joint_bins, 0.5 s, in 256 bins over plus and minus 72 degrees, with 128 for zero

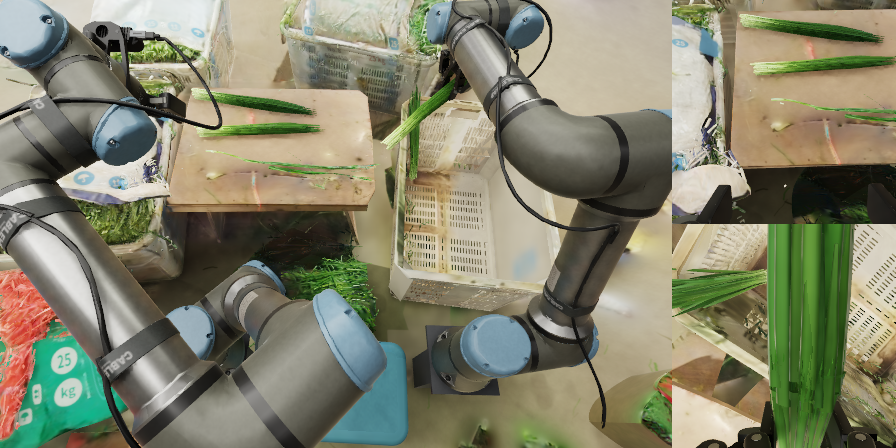R joints -80 -117 -70 -85 99 68, 678 -289 221, -7 12 -99, -85 -52 0, 36. L joints -45 -55 -110 -86 73 40, 374 370 409, 46 0 -89, 2 -100 1, 88. Camera -131 26 956, 46 -1 -89, 2 -100 2

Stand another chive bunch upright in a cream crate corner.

119 127 113 158 104 109 105 83 104 115 178 165 48 207
